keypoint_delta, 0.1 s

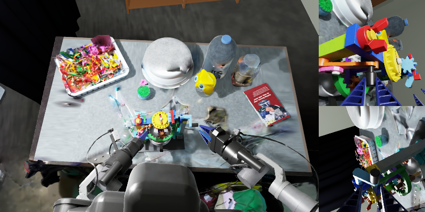R 203 1031 347, -51 45 73, 4 87 -50, 29. L -41 1070 341, 49 31 81, 49 -87 4, 16. Camera 1326, 2 91 40, 100 -2 0

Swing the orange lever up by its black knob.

R494507508501499501501499501 L500500501508488499494513499
